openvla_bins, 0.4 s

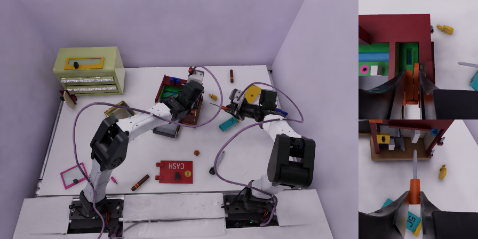R 214 -49 990, -78 -24 58, 40 -90 17, 16. L 55 -97 986, 23 -45 86, 96 25 -12, 19. Camera 958, 1 -51 -86

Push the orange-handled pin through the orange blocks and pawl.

119 134 119 138 123 115 0 128 128 128 128 128 128 0
